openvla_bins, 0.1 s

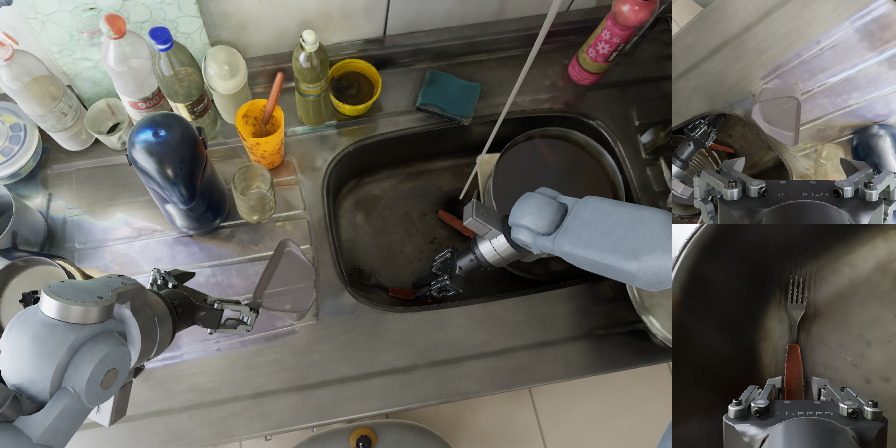R 156 130 1113, -59 47 66, 19 -71 68, 32. L -144 85 767, 29 -9 95, -91 -33 25, 103. Camera 1112, 0 -33 -95

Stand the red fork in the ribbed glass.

128 128 128 128 128 128 77 128 128 125 128 128 128 254
